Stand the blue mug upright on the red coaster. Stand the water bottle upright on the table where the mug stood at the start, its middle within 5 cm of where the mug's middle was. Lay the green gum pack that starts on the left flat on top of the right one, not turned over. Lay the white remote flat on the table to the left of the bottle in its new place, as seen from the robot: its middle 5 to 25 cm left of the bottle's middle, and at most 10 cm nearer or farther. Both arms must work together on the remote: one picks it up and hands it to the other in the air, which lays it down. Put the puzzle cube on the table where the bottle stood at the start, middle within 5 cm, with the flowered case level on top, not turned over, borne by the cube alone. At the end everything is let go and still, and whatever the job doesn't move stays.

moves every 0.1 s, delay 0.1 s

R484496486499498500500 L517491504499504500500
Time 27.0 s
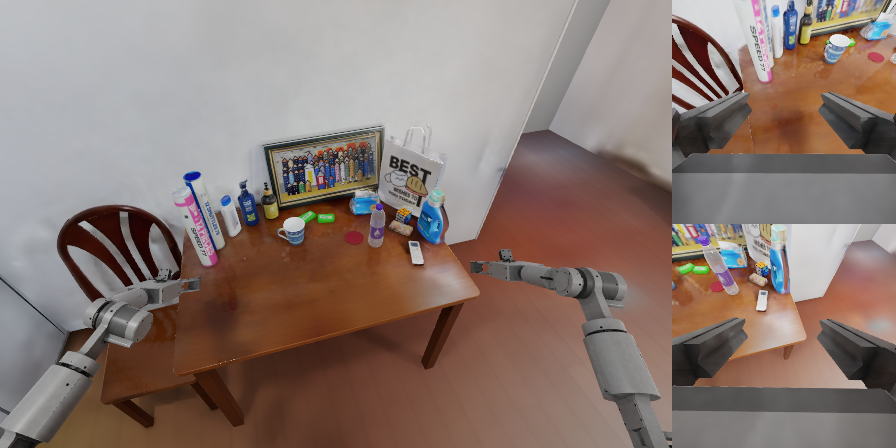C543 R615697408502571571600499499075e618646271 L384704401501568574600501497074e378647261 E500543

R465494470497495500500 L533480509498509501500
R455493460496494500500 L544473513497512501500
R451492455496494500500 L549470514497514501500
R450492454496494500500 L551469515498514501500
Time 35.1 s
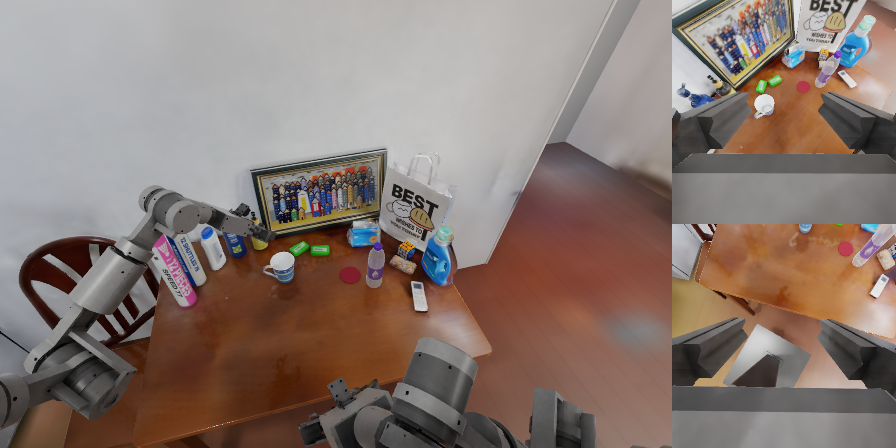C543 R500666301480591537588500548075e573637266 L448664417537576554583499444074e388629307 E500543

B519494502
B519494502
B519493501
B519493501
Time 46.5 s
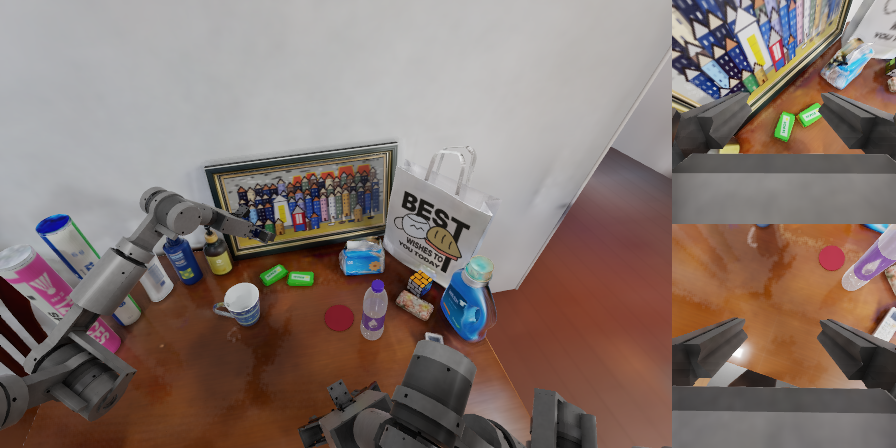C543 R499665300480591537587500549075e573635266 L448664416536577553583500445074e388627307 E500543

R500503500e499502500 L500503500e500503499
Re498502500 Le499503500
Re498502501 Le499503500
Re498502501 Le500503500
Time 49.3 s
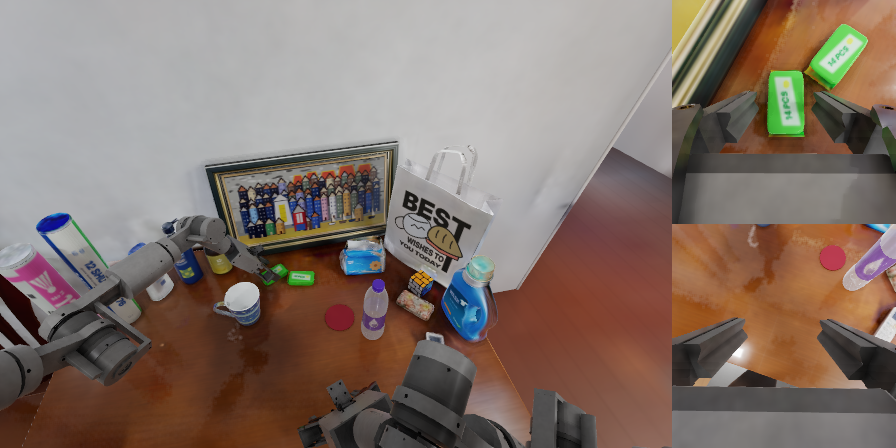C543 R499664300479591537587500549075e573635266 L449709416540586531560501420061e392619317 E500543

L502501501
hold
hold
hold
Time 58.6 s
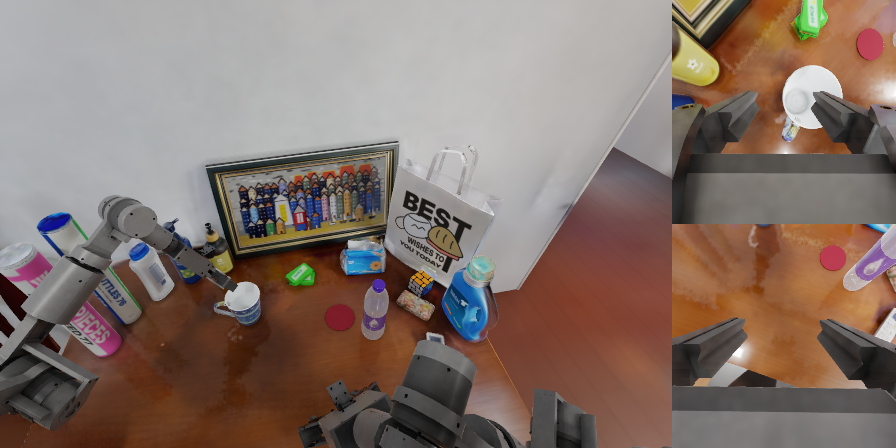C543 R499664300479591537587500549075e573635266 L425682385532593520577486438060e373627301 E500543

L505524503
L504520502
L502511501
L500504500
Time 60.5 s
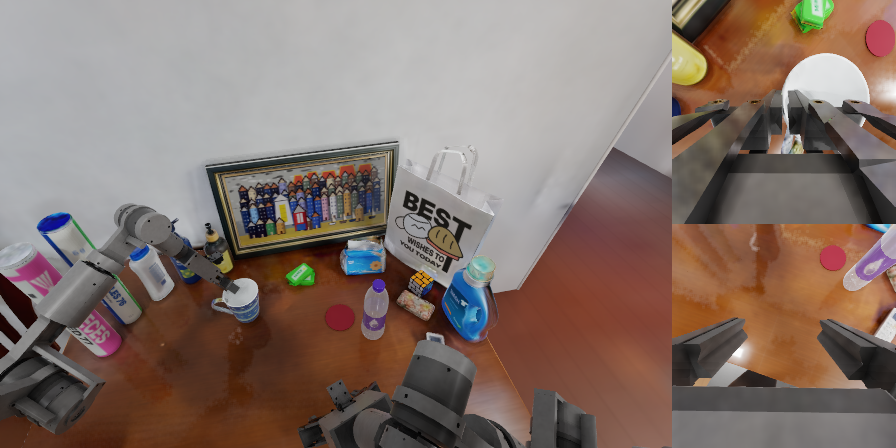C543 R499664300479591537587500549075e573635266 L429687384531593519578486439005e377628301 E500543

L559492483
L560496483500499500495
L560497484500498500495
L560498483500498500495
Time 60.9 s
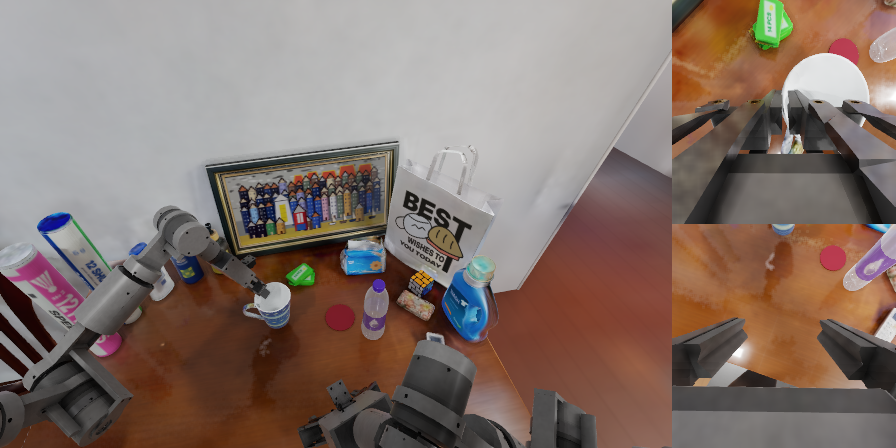C543 R499664300479591537587500549075e573635266 L454683377531593519580485441005e391630301 E500543

L560499483
L560500483501499500495
L549500486e521495503
L540499488500499499495e512493509
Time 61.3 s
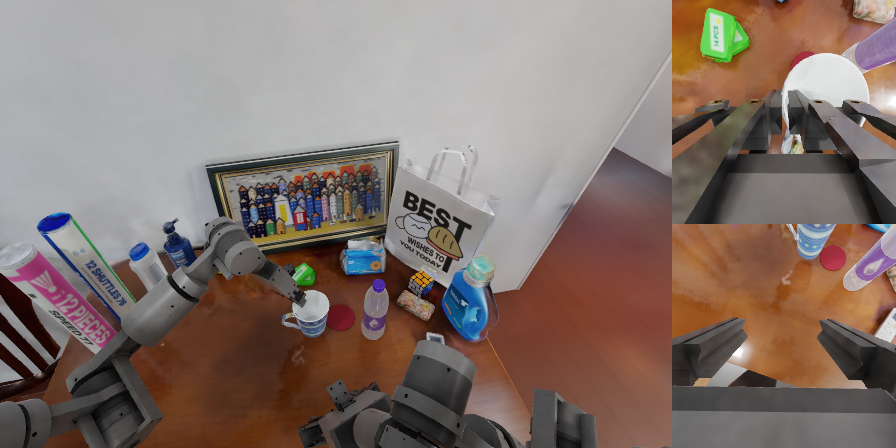C543 R499664300479591537587500549075e573635266 L479683370530593520581486443005e407630299 E500543

L519500495
L503501500
hold
hold
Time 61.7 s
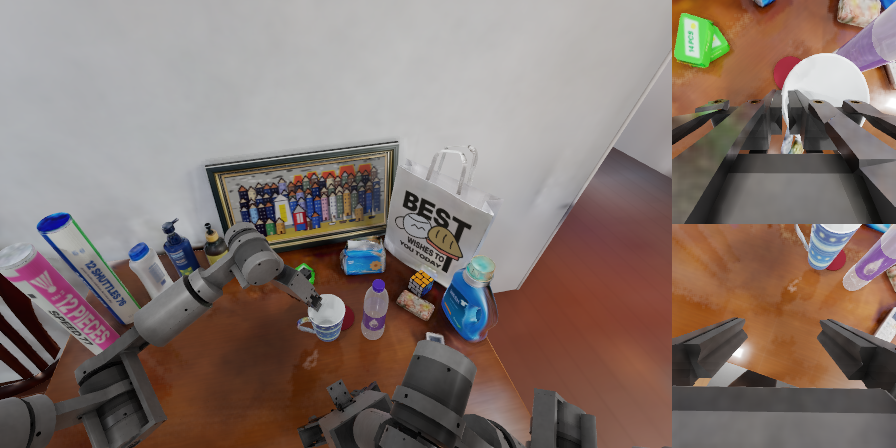C543 R499664300479591537587500549075e573635266 L486683368530593520582486444005e410627302 E500543

hold
L508503513
L516506526
L518509531
L519513531e509478528
L515517523e504482523
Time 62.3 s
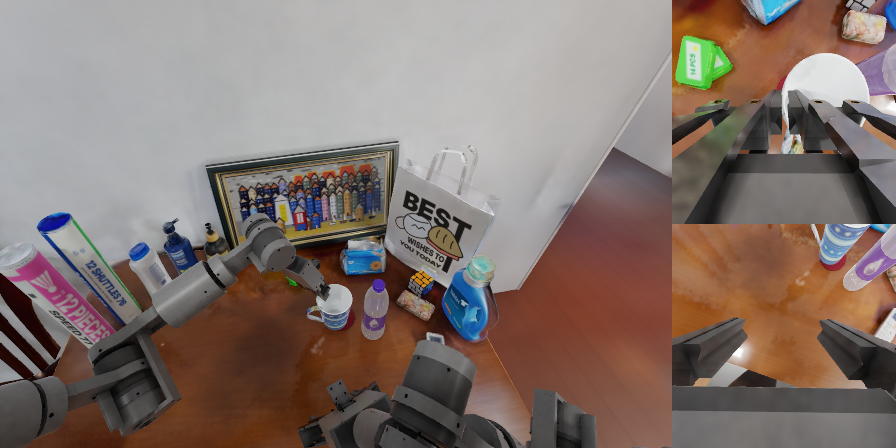C543 R499664300479591537587500549075e573635265 L493686378530593520582486444005e414623308 E500543

L510520514
L503513506
L501502501
hold
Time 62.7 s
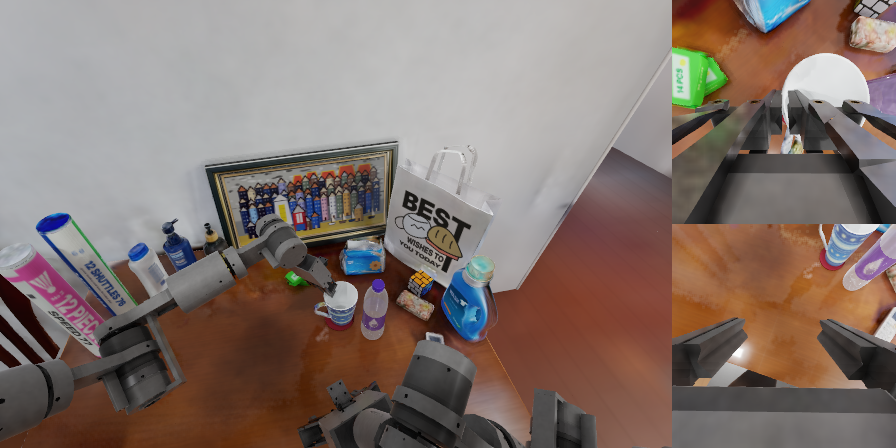C543 R499664300479591537587500549075e573635266 L496692384531593521582486445005e415618313 E500543

hold
L500500500500500500540
L500500500500500500540
L500500500500500500540
L499499500500500500540e493496508
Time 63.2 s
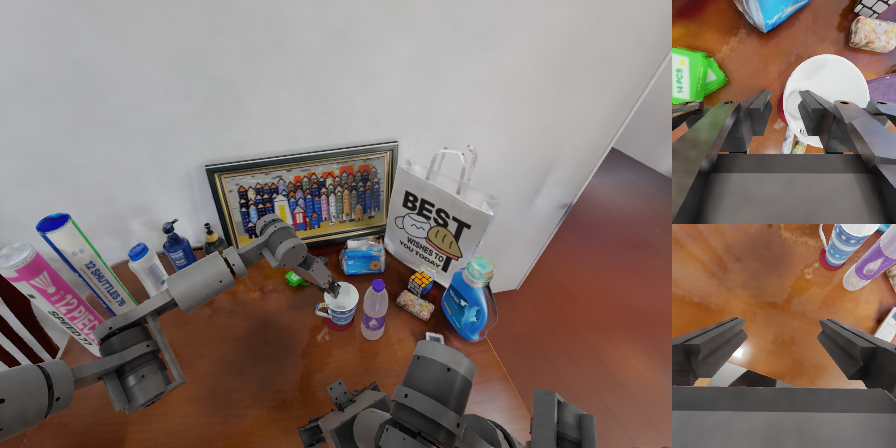C543 R499664300479591537587500549075e573635266 L496692384531593521582486444037e415618313 E500543

L497486498500500500529e488495511
L494475497500501501518
L497465490506507498506
L500460482512513495500
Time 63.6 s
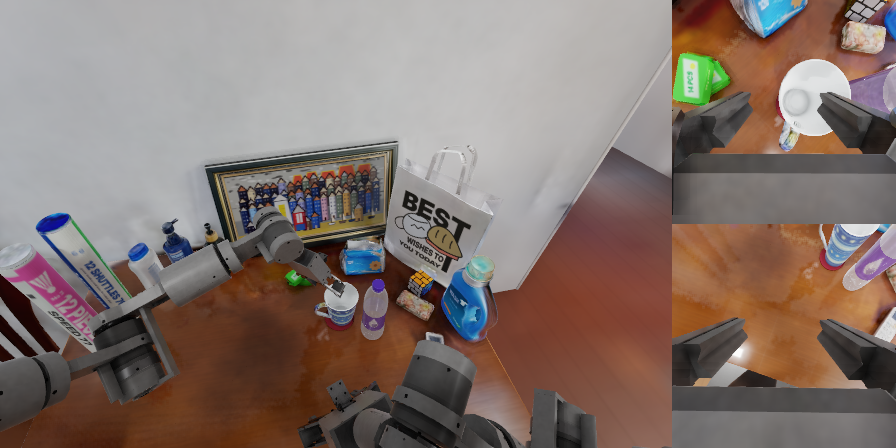C543 R499664300479591537587500548075e573635265 L496683382532592522580486442072e411618315 E500543

L504473477515518493500
L508484475516521491500e455520478
L511488475515521487500e453518476
L510491476514521486500
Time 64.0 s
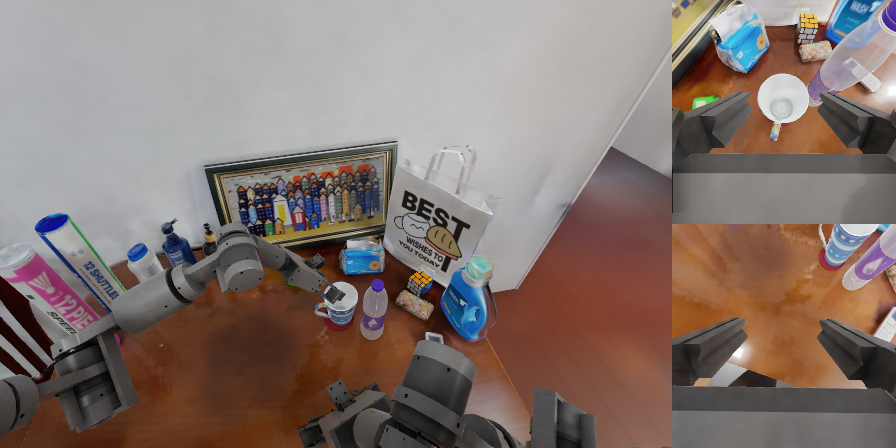C543 R499664300479591537587500549075e573635266 L499670373551580530558494419072e395625308 E500543

L514494476512520485500
L518497477511520484500
L521505486506513488500
L524512497502506493500
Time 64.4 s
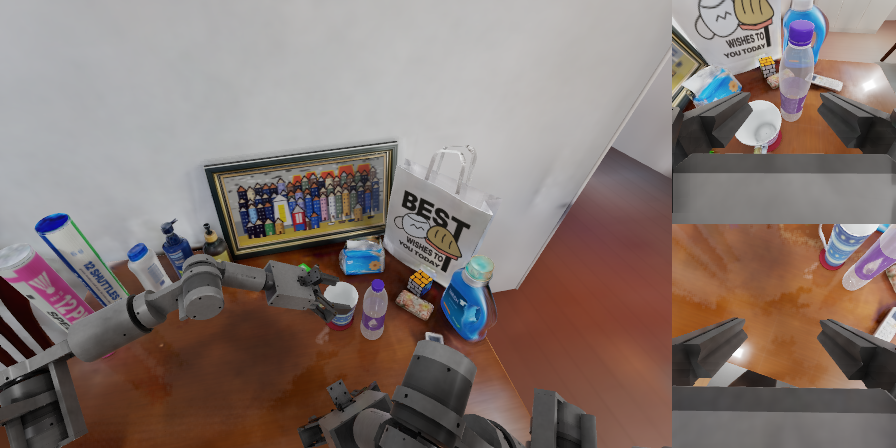C543 R499664300479591537587500549075e572635266 L507669363576560524530501404072e380629300 E500543

L515507499501503497500
L504501500
L500500500
hold
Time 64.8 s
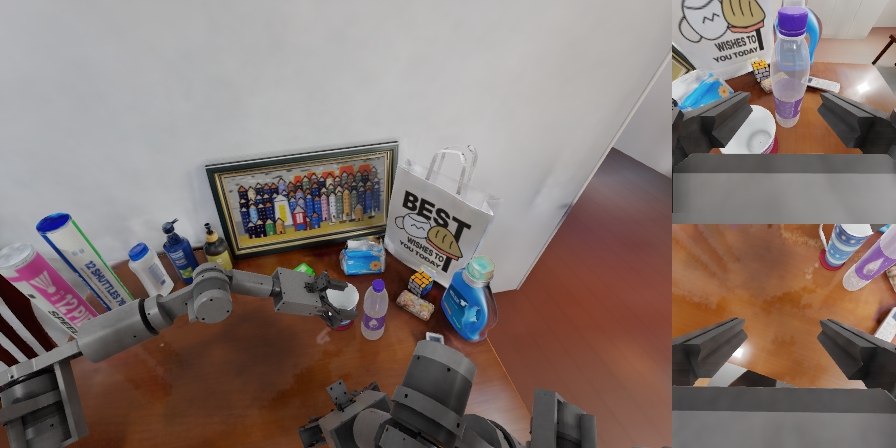C543 R499664300479591537587500549075e573635266 L511671363579558522527501404072e381629300 E500543

hold
L513510502
L527519503
L533522503500501499500
L533522505
L530520506
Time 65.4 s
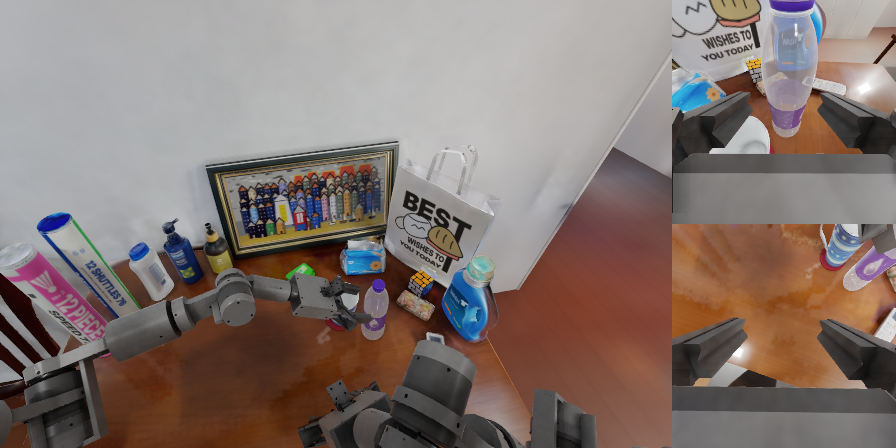C543 R499664300479591537587500549075e573635266 L522679365579557522526501404072e390629301 E500543

L528516505
L516508503
L505501500
hold
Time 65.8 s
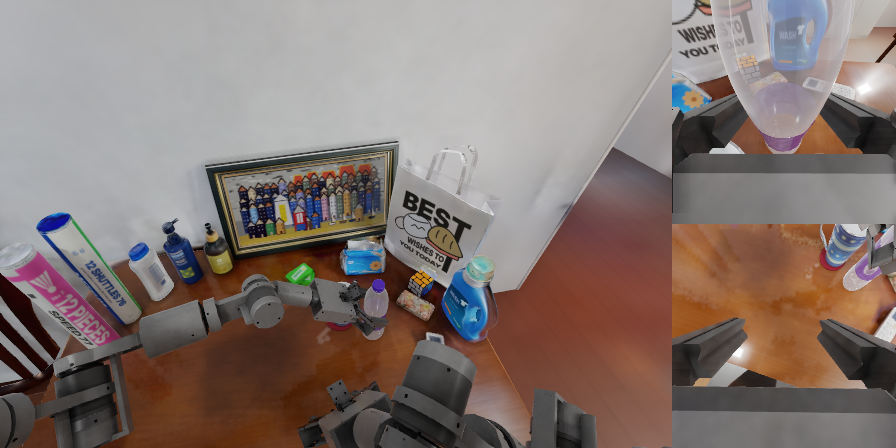C543 R499664300479591537587500549075e573635266 L531685366579557521526500403072e400628303 E500543

hold
hold
L500500500500500500460
L500500500500500500460
L500501500500500500460
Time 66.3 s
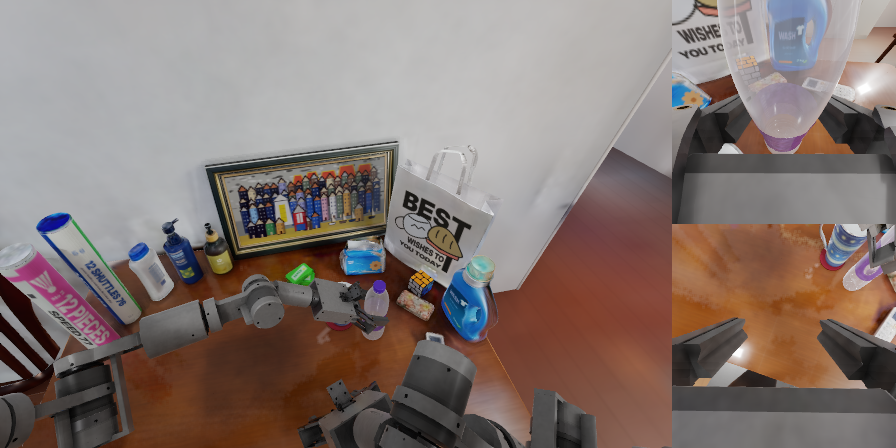C543 R499664300479591537587500549075e573635266 L531685366579557521526500403061e400628303 E500543

L500501500499500500460
L500500500500500500460
L500500500500500500460
L498486498
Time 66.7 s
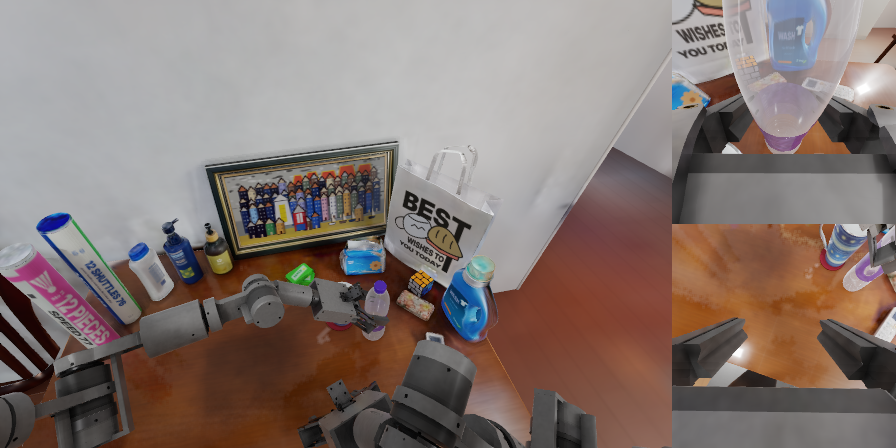C543 R499664300479591537587500549075e573635265 L531685365579557521526500403059e399628303 E500543

L497471497
L482473481501498500490
L467481464501496500490
L459494457500495501490
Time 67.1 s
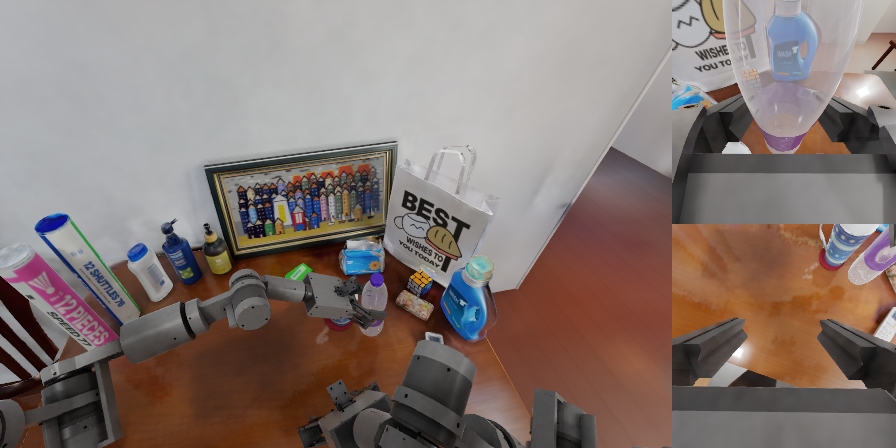C543 R499664300479591537587500548075e573635266 L524673357579557523529500404059e391631295 E500543

L457500456500495500490
L450501468500494500490
L442502481499493501490
L439502499500493501490
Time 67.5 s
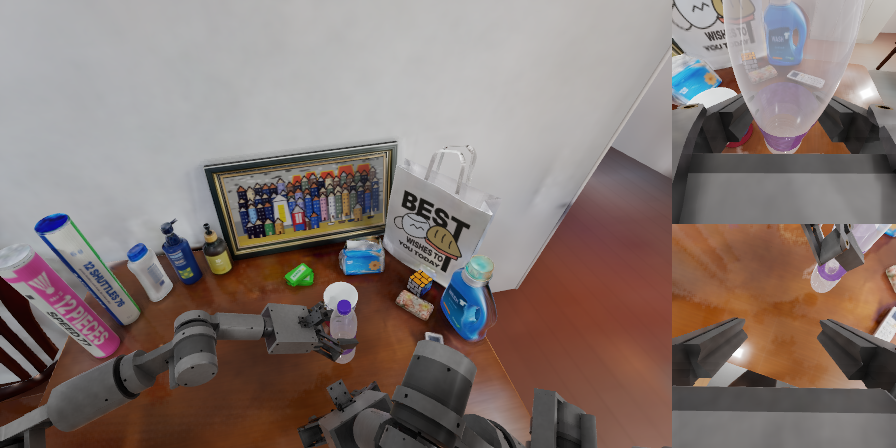C543 R499664300479591537587500549075e573635266 L506673344577557529536499407059e377637277 E500543

L439502511500492500490
L441501520500492500490
L444500525500492500490
L445500529499492500490
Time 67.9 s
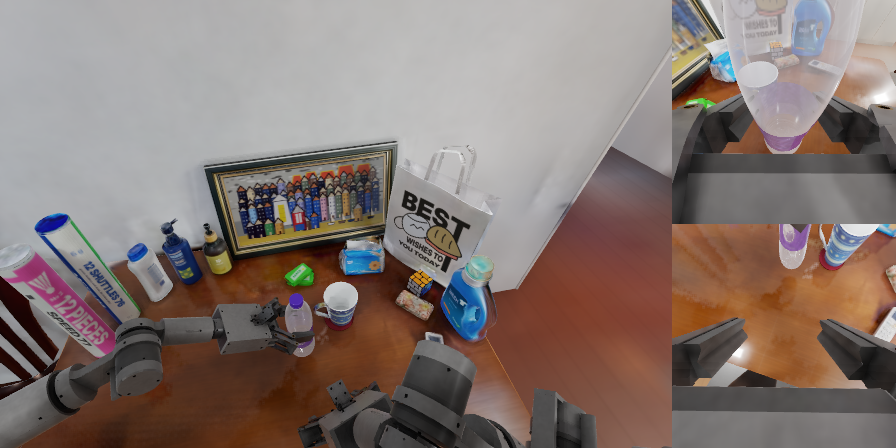C543 R499664300479591537587500549075e573635266 L480673351572557539547500412059e359634268 E500543

L448499531499493500490
L448500533500493501490
L448500534500493500490
L448501534500493500490
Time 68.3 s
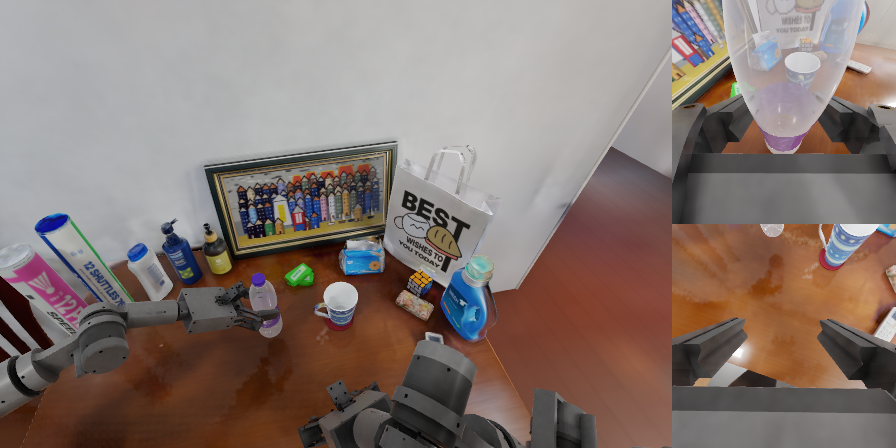C543 R499664300479591537587500549075e573635266 L458672365568557546557500418059e346628269 E500543

L448503533500493500490e478485502
L462509525500494500490
L475515517500496500490
L488509508
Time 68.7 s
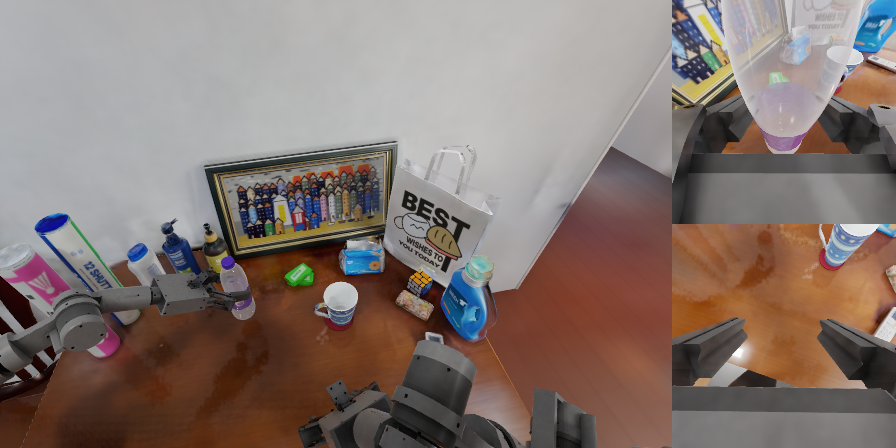C543 R499664300479591537587500549075e572635266 L438675377563557553564500423059e338622270 E500543

L497502502
hold
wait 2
L500510500
L501520501
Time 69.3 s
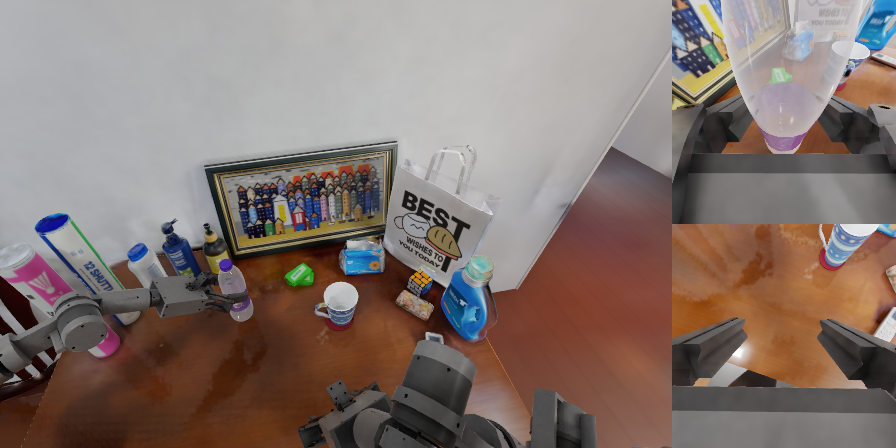C543 R499664300479591537587500549075e573635266 L437677378563557553564500424059e338622270 E500543

L501519501
L501516500
L500508500
hold
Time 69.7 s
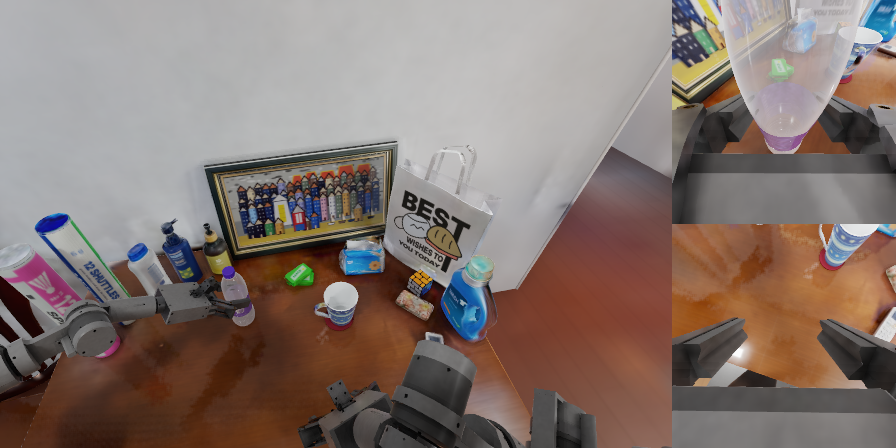C543 R499664300479591537587500549075e573635266 L436685378562558553565500424059e339623270 E500543

hold
hold
R517505509498504499500 L500500500500500500516
R533511518496509498500 L500500500500500500516
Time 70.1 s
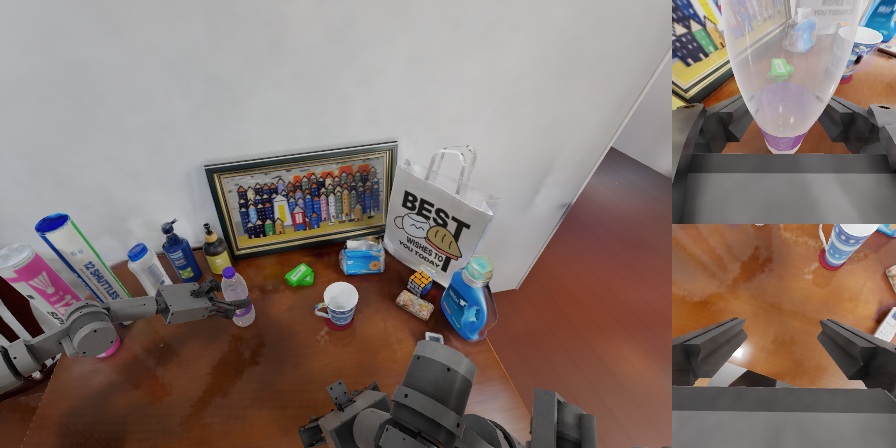C543 R500665301480591537588500548075e574635266 L436685378562558553565500424059e339623270 E500543

R545516523496512498500 L499500499500500500515
R551518525495512498500e532508521 L499500499500500500507
R553519527494513497500e535507525 L490491492
R552518528495513497500 L481483484
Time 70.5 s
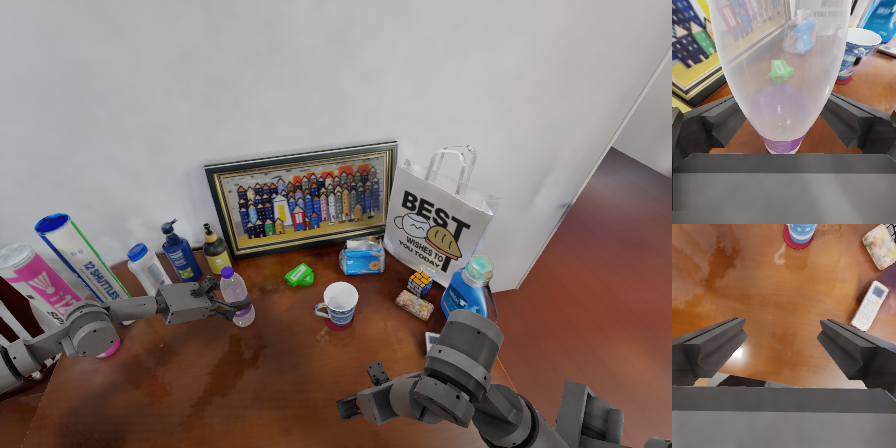C543 R520672310489594533595500532075e585638270 L436683378563557553564500423072e337622269 E500543

R552519527495513498500 L471476475
R553521527494513499500 L466469467499501501500
R553521528494513499500 L481468461497509504500
R551521526495513499500 L499468457495517507500
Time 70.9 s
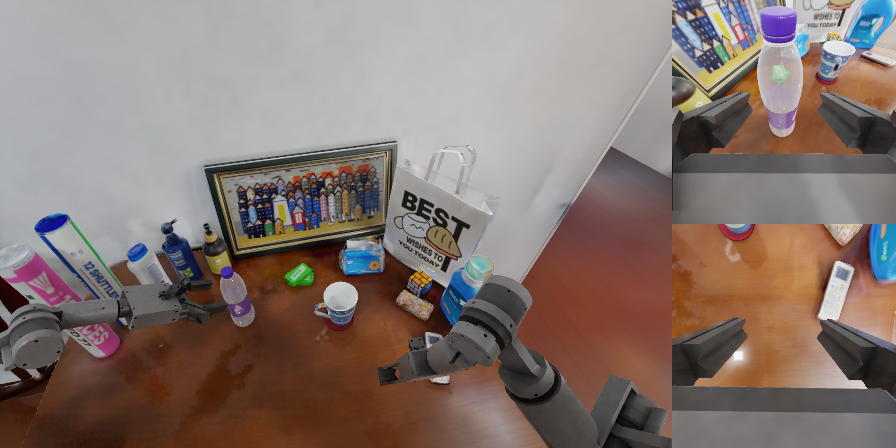C543 R542679322497596526599500513075e598640275 L426671366564558551562500422072e326612263 E500543

R550523526495513500500 L524475463495523509500
R550525525494512500500 L544485472495526511500
R536527518496509500500 L552490481496526512500
R522527513498506500500 L556491486498526511500
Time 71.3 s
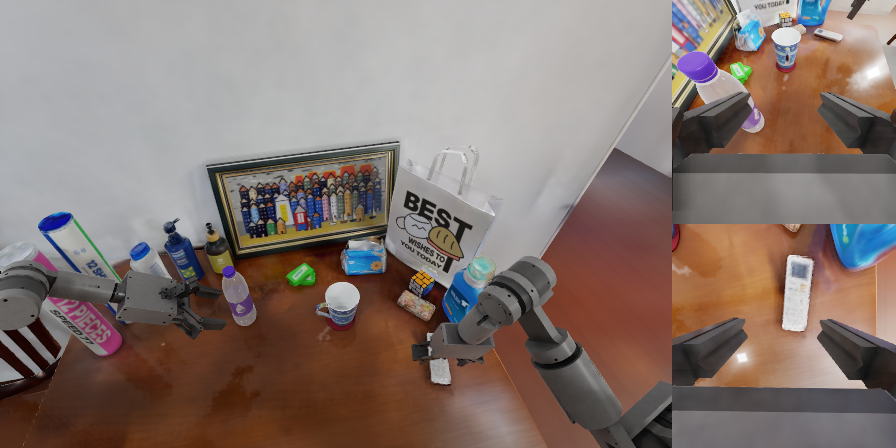C543 R563689333501598519600500494075e610640275 L438663351567571522531500405072e321599284 E500543

R510516505 L557494487499525510500
R503504501 L556496488500524510500
L555501487501523510500e570508556
L553504487501522509500e573506546
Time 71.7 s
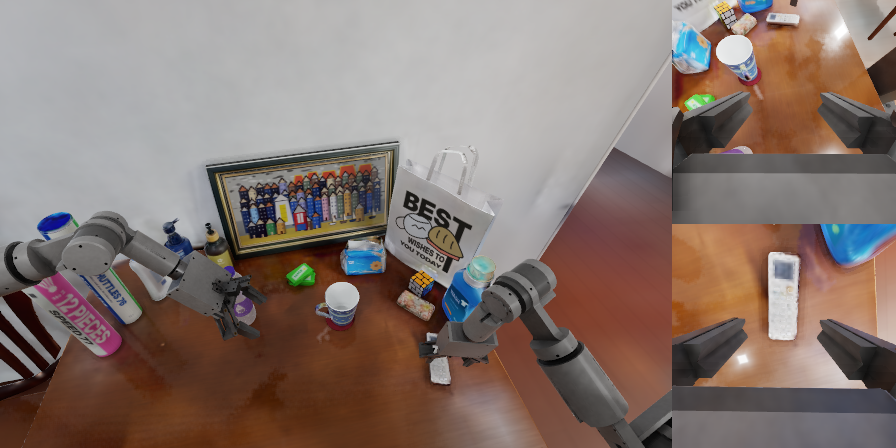C543 R567695335502599517600499490075e614641274 L462662344558581497494500400072e344601313 E500543

L543512490501515506500
L529519493501508504500
L513513495501504502500
L503503498
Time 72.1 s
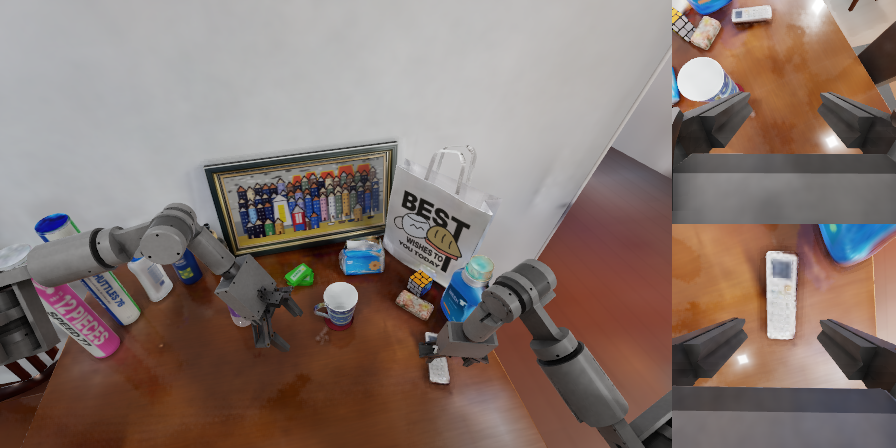C543 R567695335502599517600499490075e614641274 L478668339549586486474499403072e365604324 E500543

hold
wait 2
R499512499
R498524499
R498528499
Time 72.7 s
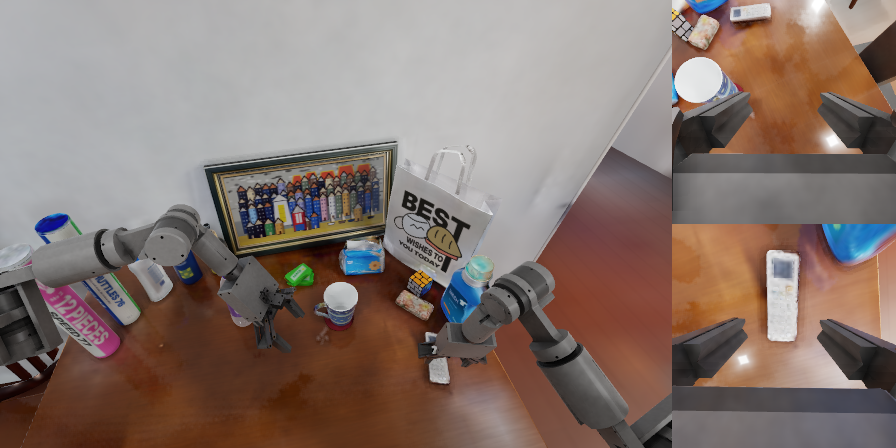C543 R567698336502598517600500490075e614641273 L478668339549586487474500403072e366604324 E500543

R499529500
R499526501
R500522501
R500512501
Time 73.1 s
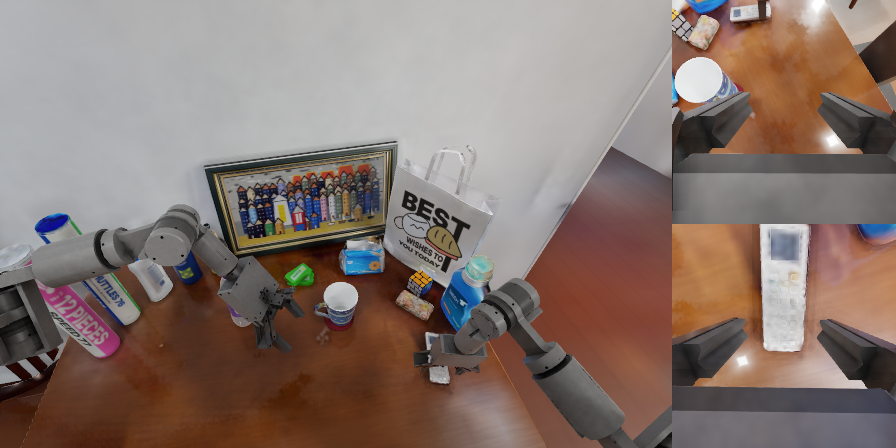C543 R566710336502598517600500490075e615641269 L478668339549586487474500403072e366604324 E500543

R500503500
hold
hold
R500501500500499500460
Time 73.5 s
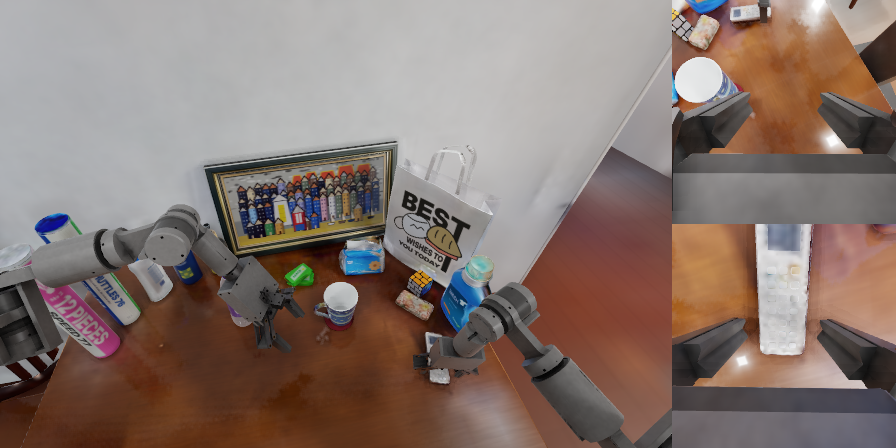C543 R566712336502599517600500490075e616641269 L478668339549586487474500403072e366604324 E500543

R500503500500499500460
R500502500500500500460
R500501500500500500460
R500501500500500500460
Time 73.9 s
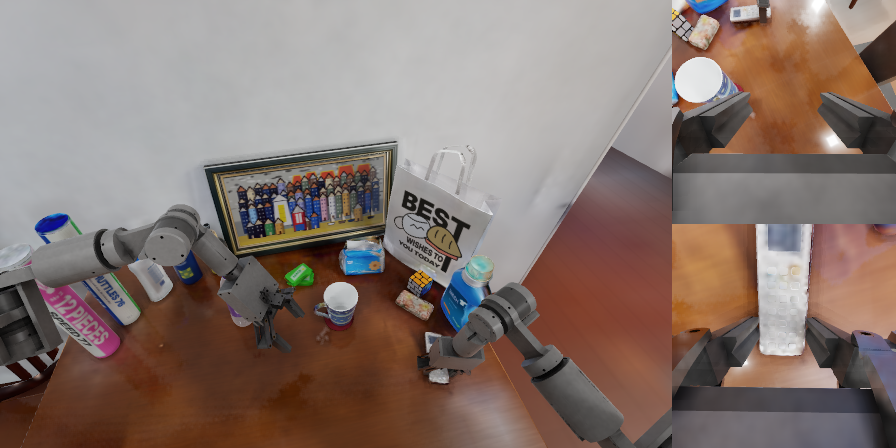C543 R566712336502598517600500490050e616641269 L478668339549586487474500403072e366604324 E500543

R500500501500500500460
R498484500500498500490
R496469500500497500490
R475467500500484500490
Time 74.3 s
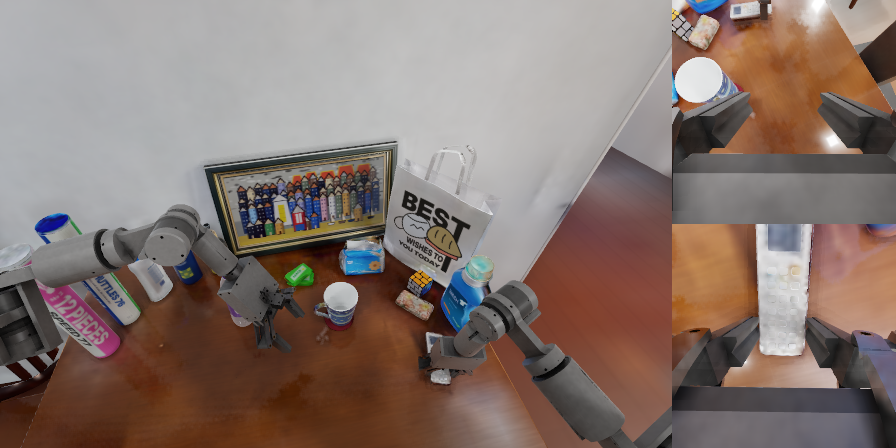C543 R566708335502599517600499492050e615641270 L478668339549586487474500403072e366604324 E500543

R455469498500471500490
R448474498500467501490
R447481498500466500490
R446484498501466500490
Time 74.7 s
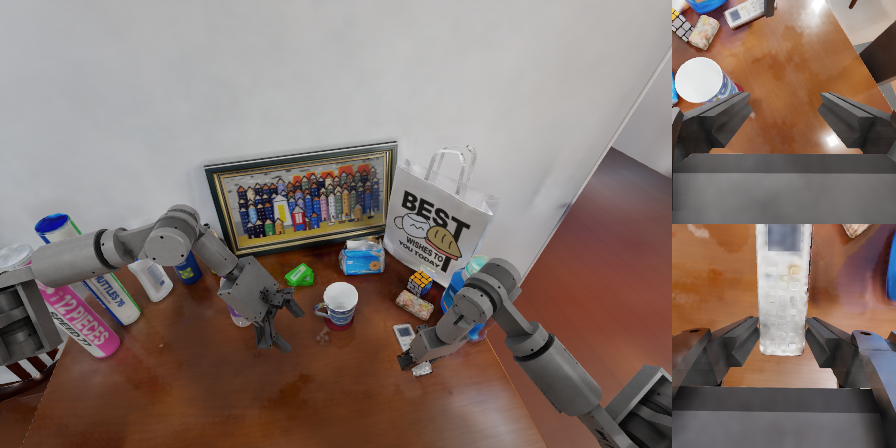C543 R548696335495599516594500534050e608639282 L478668339549586487474500403072e366604324 E500543

R446486497500466501490
R445487498500466500490
R443486499500466500490e464484527
R441486499500467501490e461480526
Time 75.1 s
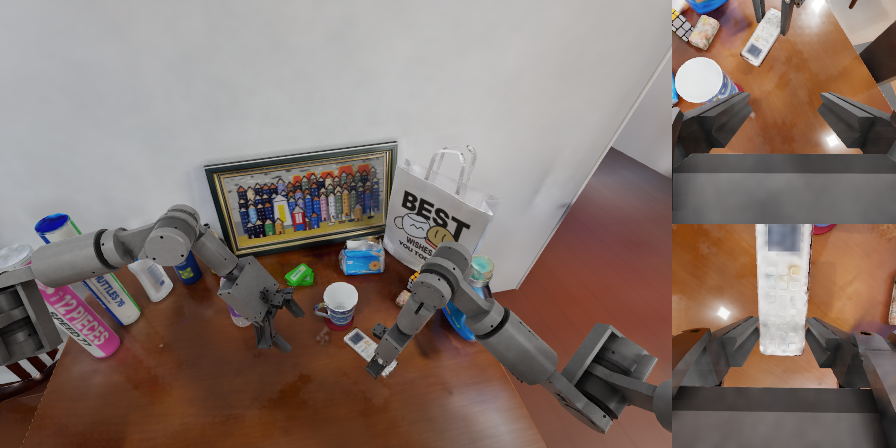C543 R524690333488599511564499577050e597633295 L478668339549586487474500403072e366604324 E500543

R440487499500468501490
R450491503500478500490
R459494505500489500490
R478497503500495500490
